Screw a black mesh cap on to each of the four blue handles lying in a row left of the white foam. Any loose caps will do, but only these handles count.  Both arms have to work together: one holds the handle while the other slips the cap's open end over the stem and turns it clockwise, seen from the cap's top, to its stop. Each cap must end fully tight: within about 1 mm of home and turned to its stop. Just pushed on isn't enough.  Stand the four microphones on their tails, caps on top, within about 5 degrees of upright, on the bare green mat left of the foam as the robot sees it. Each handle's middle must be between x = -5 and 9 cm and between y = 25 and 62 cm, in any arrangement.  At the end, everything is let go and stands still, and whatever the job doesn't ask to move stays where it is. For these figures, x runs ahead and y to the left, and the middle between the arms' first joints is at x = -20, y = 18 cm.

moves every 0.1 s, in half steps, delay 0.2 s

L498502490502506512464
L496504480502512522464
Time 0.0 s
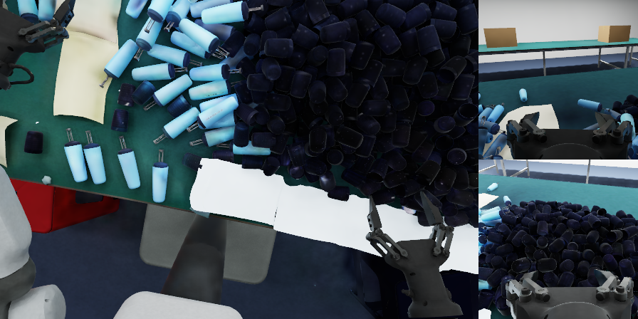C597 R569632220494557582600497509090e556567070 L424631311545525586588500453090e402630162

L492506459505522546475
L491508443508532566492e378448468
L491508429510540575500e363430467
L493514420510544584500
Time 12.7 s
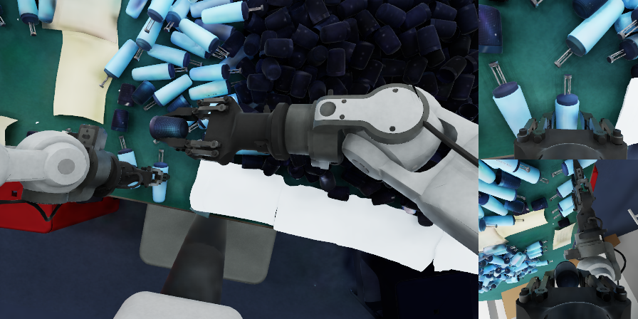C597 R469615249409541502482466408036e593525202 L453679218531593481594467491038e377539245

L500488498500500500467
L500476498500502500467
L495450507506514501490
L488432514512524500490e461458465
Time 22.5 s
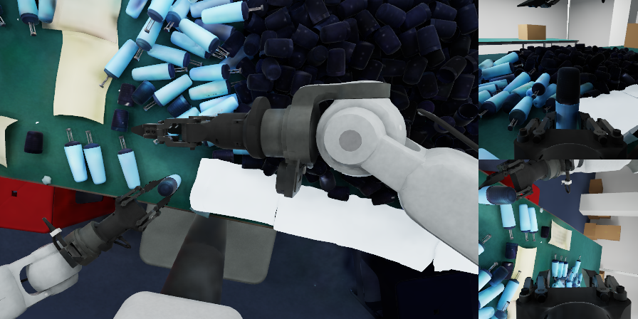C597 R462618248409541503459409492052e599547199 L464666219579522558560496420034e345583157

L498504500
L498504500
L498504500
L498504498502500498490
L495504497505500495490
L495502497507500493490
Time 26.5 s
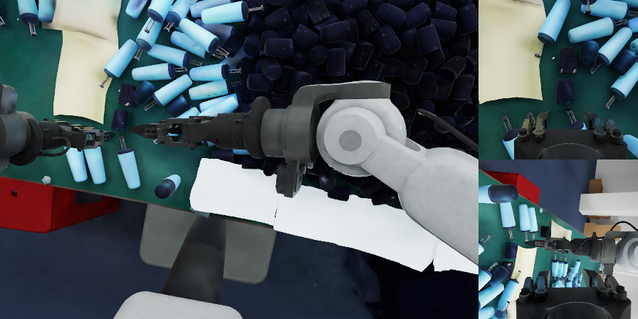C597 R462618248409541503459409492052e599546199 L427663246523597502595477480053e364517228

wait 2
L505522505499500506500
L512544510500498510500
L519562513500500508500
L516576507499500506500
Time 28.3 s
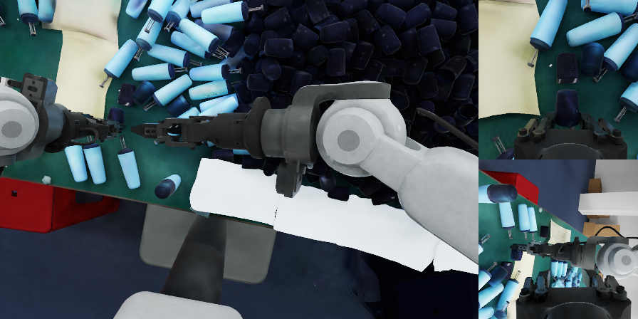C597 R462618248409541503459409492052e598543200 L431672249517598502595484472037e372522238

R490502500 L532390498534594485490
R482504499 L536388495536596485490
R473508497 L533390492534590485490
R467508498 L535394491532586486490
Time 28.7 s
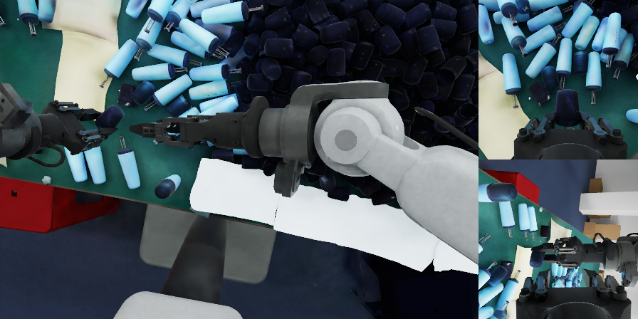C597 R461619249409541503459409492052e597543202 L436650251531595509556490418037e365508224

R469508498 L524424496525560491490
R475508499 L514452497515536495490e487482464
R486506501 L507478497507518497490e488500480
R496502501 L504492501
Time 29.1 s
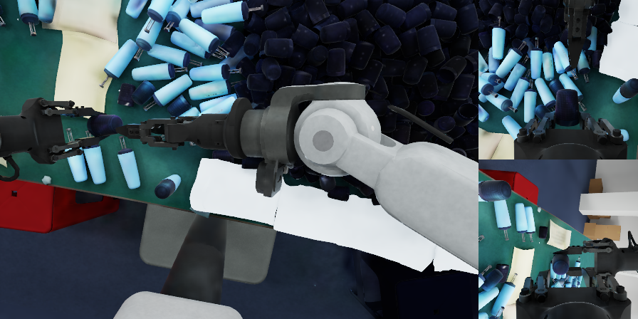C597 R455620248409541503459409492052e594544205 L442632250543590508505506400037e363497212

hold
hold
L504498501
L504498501
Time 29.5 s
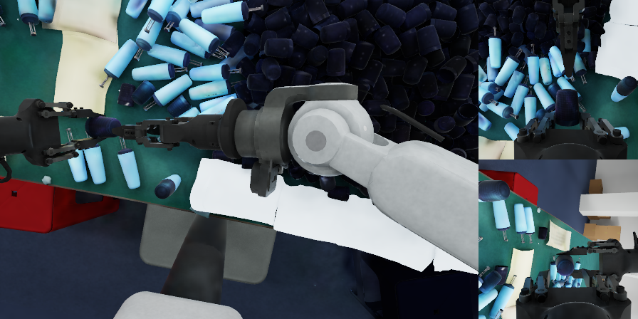C597 R454620248409541502459409492052e593544206 L442630250544589508500508400037e361497210

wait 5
R482506501
R466512502502502498500
R444524496
R428528493
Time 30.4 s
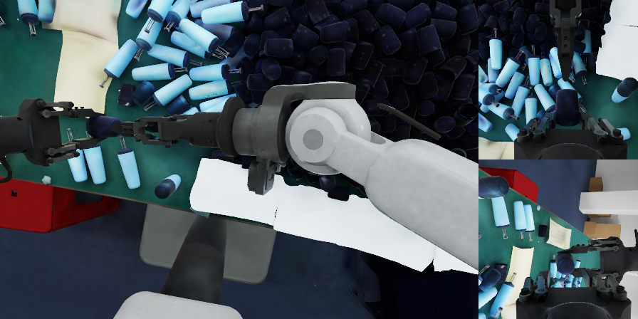C597 R453621249409541504459409492052e592545208 L443630250545589508500509400037e361497210

R440524493
R458516494
R481508497500500500460
R491504498500500500460
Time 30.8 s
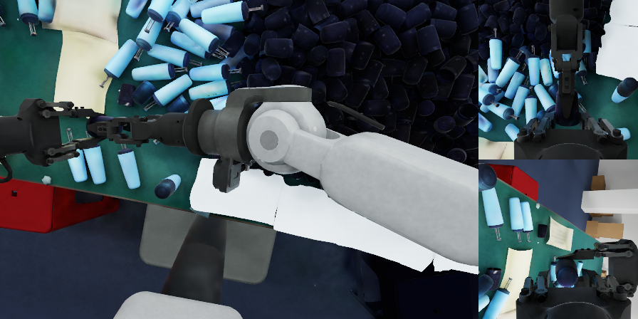C597 R442626249409542504458410492052e585548215 L443630250545589508500509400037e361497210

R497500496500500500460
R497500496500500500464
R499500496500500500464 L500500500500500500518
R499500496498498500464 L500500500500500500518
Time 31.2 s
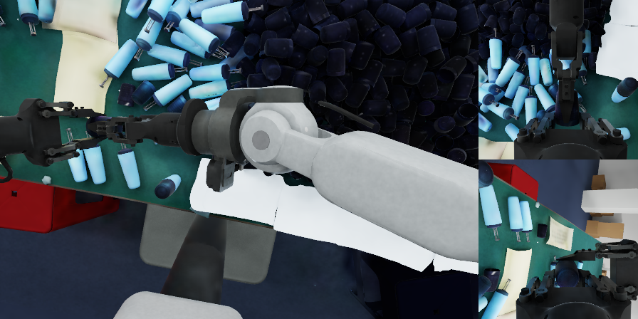C597 R440627249409542505458410491036e584549216 L443630250545589508500509400037e361497210

L500500500500500500515
R499498504 L500500500500500500505
hold
hold
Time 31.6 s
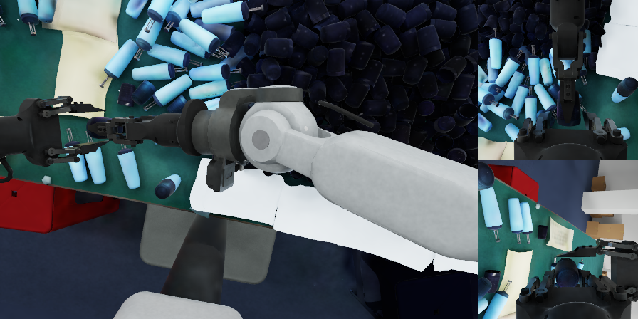C597 R440627249409542504458410492036e584549216 L443630250545589508500509400053e361497210

hold
R514492499 L492504500
R530486498502500500490 L486506499498498500500
R557476501524492499490 L475520495488482502500
R577472500540482498490 L466532492482466501500
R586470504567472498490 L466548482468442504500
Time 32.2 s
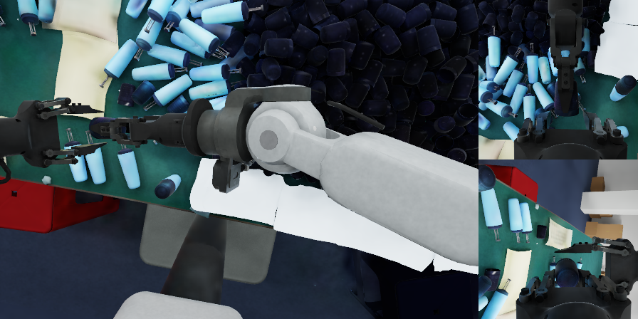C597 R442625249409542504458410491036e585548215 L441631249545589507501508400053e361497210

R585470506589462499490 L472556473454422505500
R576474504589460499490 L478558468450414503500e472560513
R571478507587462498490 L477560466450412503500e476556515
R552484508563474498490 L478566457450412503500
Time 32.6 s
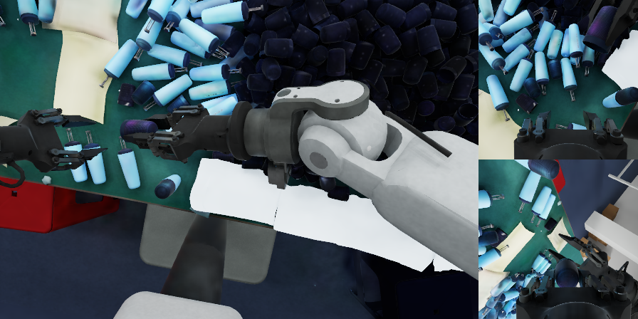C597 R457619248408540502467427440036e595543204 L436639245540591504542485410053e357504211

R538490507538486499490 L475570452448410504500
R521498502518494499490 L475570446451416501500
R509500502 L474568450456424502500e487546505
L480550459468446502500e493530505
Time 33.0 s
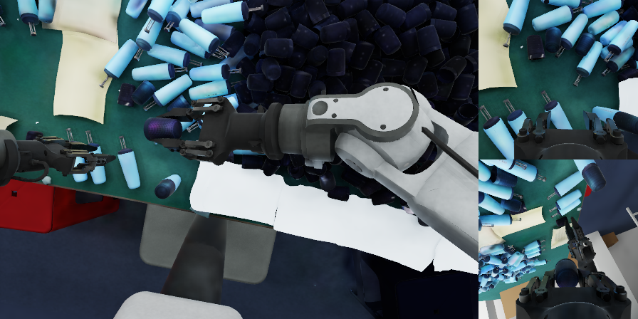C597 R467615248408539502483466408036e600540198 L432654234540591494588460476053e352517213

L483534477482466501500
L492516489490484502500
L493508497
hold
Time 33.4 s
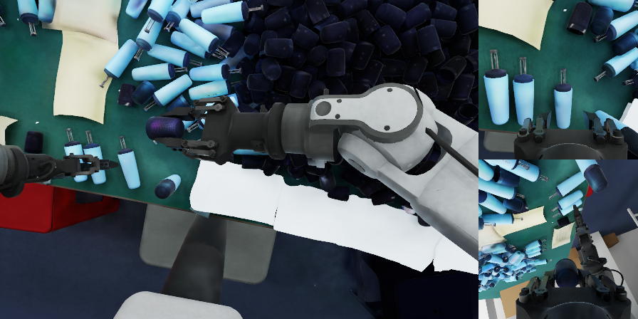C597 R468615249408540502483466407036e600539197 L429662227543590490590459516053e350524213

hold
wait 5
L509520504494502503500
L518542509487504507500
L524560508489504506500
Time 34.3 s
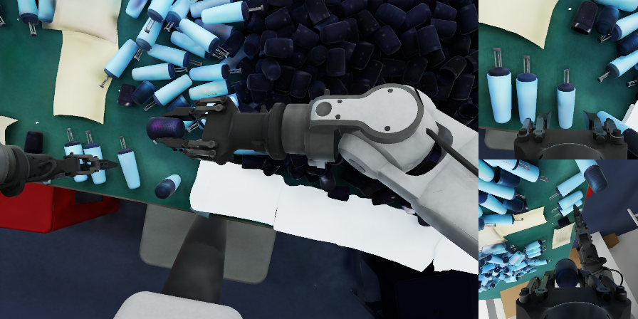C597 R468615249408540502483466407036e600539197 L429663226542590489590460518053e350524214

L527572501493504505500e544558569
L521558492e522554539
L513536495
L506516499500500500460
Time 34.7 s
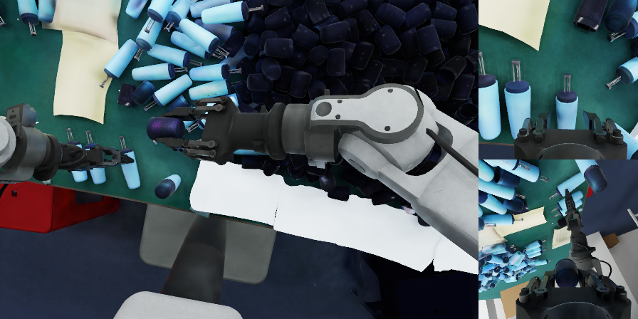C597 R468615249408540502483466407036e600539197 L434675227537591481592466519053e359533229

L502506500500500500460
L500500502500498500460e485512485
L500500502500498500467e480516481
L502486502502500498467
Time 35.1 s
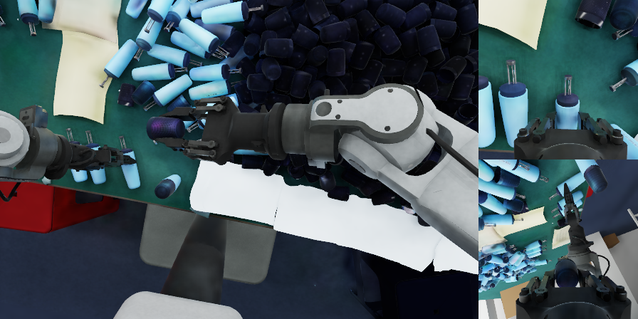C597 R468615249408540502483466407036e600539197 L435679226537591481592466519034e360536231

L502472502502502498467
L501446506508516500490
L502428512516530501490
L508424523532558498490e482460467
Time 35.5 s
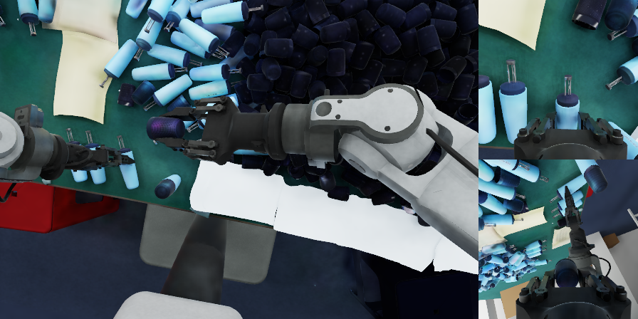C597 R468615249408540502483466407036e600539197 L434675227537591481593466516034e357535227

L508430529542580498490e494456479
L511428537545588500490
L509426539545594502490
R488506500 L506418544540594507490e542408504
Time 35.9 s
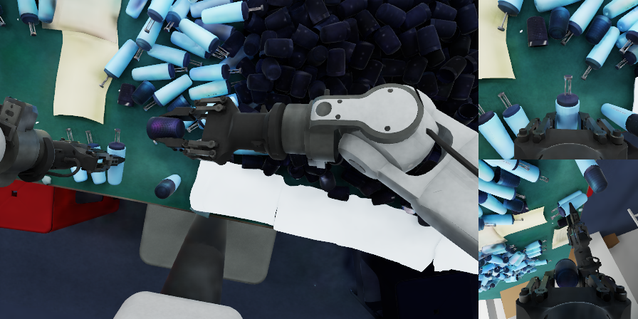C597 R468615249408540502483466407036e600539197 L434661233529595489587469463034e356525223

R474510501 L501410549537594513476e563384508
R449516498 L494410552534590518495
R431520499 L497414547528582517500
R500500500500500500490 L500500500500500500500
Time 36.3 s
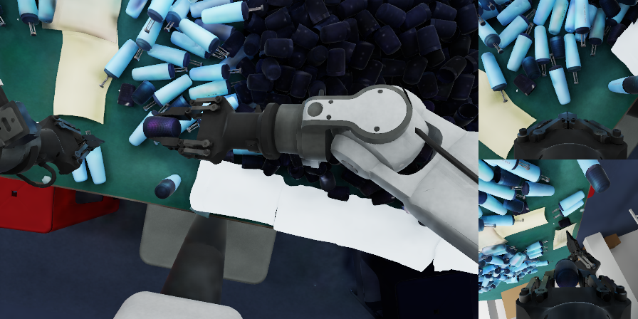C597 R465617249409540503482467407036e599540199 L434644243518598499540492409000e363508223

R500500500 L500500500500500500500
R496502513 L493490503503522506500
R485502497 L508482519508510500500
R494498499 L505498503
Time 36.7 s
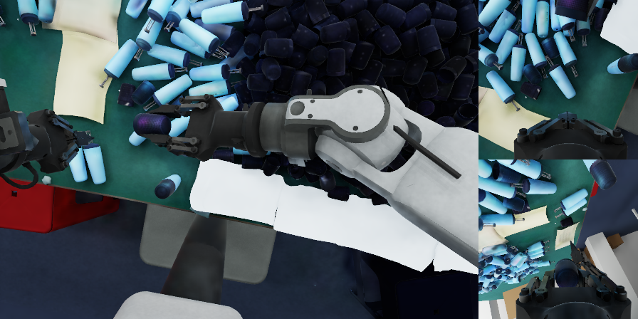C597 R461619250409541504481467407036e597541202 L432639245512599501519498402000e367502222

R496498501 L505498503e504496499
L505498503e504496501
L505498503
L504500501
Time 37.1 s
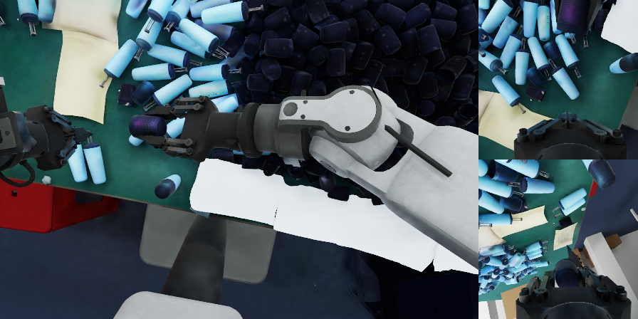C597 R460619249409541503482467407036e596541203 L432638246512599502517500402000e368499221

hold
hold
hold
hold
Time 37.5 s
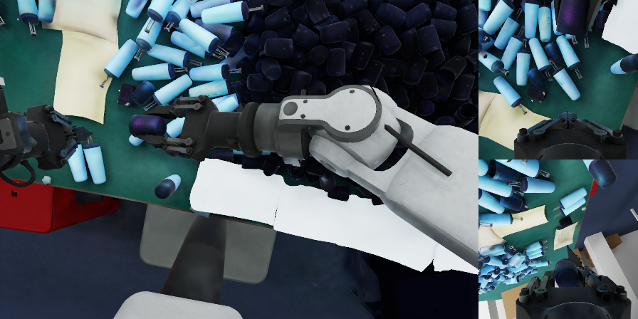C597 R460619249409540503482467407036e596541203 L433637246513599503517501402000e368500222

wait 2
R522488498 L506512501495488497540
R544478496 L513522504492478491540
R561474499500500500490 L523552514488460490540e523530545
R563476498 L534576518482442491526e542542569
R539486503 L530594521478444502514
R515496503 L531598525475448509506
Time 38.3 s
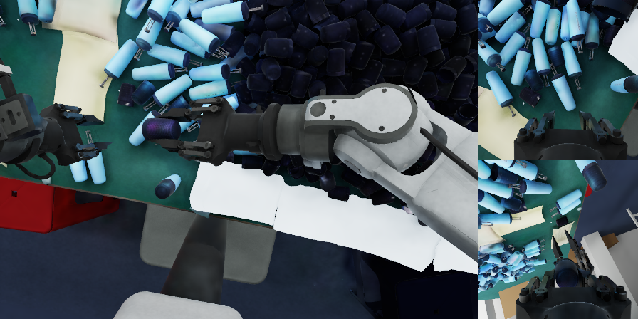C597 R468614248408540502484466407036e600539198 L437645246519598499540491409044e371505228

R504502497 L525574524483464509500e587536573
R504504497 L514548522489480508500e583510550
R504504497 L502522512495492505500
L498508509
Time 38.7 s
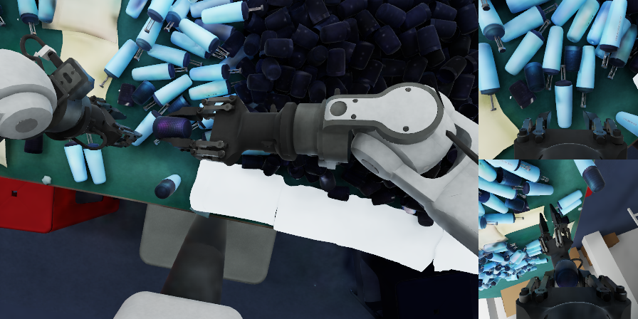C597 R471613249408540502483466407036e602538194 L444662249516598489568481429053e384515243

hold
hold
hold
hold
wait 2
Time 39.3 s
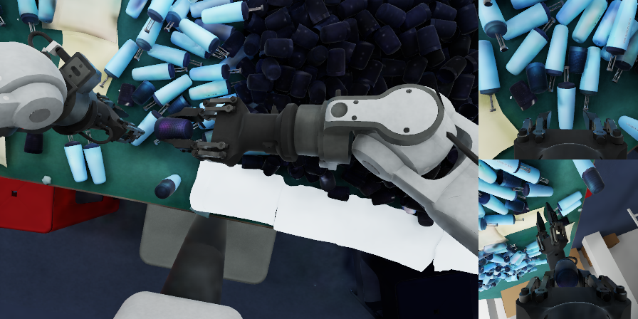C597 R471613248408540502483466407036e602538194 L444664250515598488569481430053e389515245

hold
L506512501498502509500
L513524502495502517500
L523542504492506524500e626516543
L523558504491506528500e649530543
L511560502495504517500
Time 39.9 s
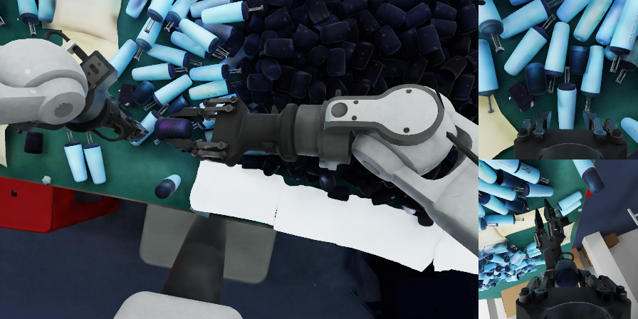C597 R471613248408540502483466407036e602538194 L445667249507599485570485431053e397517249

L500556498
L495538497
L499522496e523514506
L500510500500502502460e523502502
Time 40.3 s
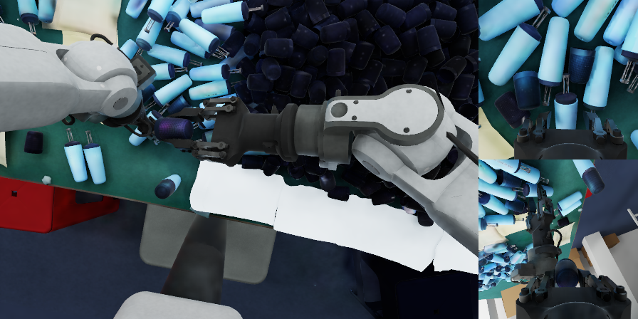C597 R471613248408540502483466407036e602538194 L447677249497598482570490430053e414524255

L498504498500502502460
L498500500500500500460
L500500500500500500467
L500484500500500500467
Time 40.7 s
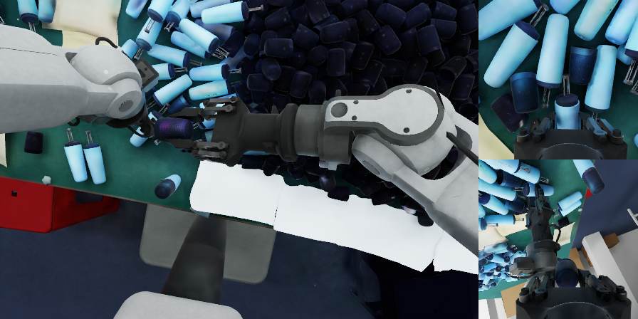C597 R471613248408540502483466407036e602538194 L447680249496598482570490429034e417525256

L498470500500500500467
L492436501500506492490
L484408501503512483490
L470388502507520472490e412392441
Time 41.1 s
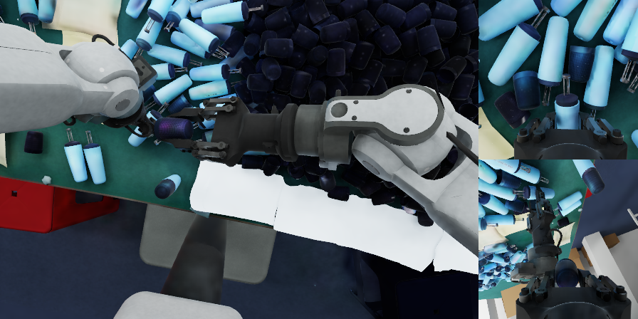C597 R471613248408540502483466407036e602538194 L447676249497598483569489428034e415521254

L463380499507526462490e391392419
R484506501 L455384496514538467490
R468512502 L458394496523548473490
R436522498 L471410487532558488490
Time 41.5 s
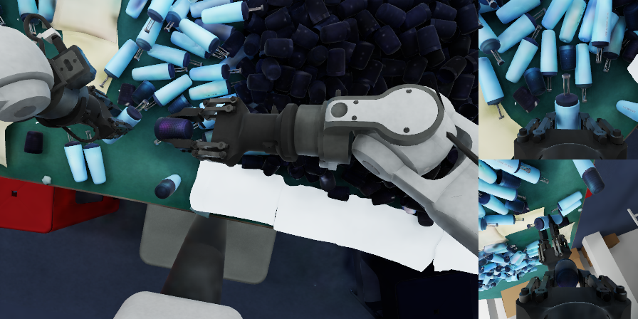C597 R471614249408540503482466407036e601538195 L441654251516598487551481416034e397502241

R414530500 L475426486543562500490
R424528494 L486448482531546502490
R442520493 L490468481518530501490e481472453
R471508499 L495486493510514500490e483492477
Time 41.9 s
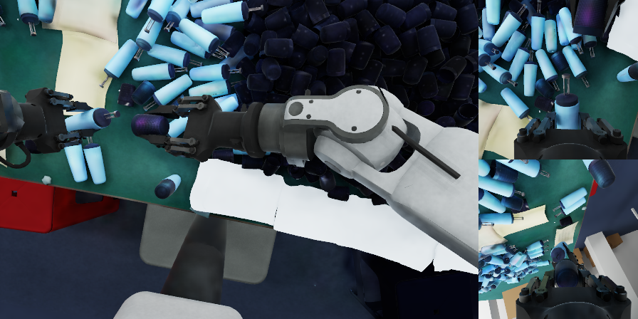C597 R460619249409540503482467407036e596541203 L435637252521598504511502401034e386487224

R487500498 L501496494
R496498503
R496496501
R496496501
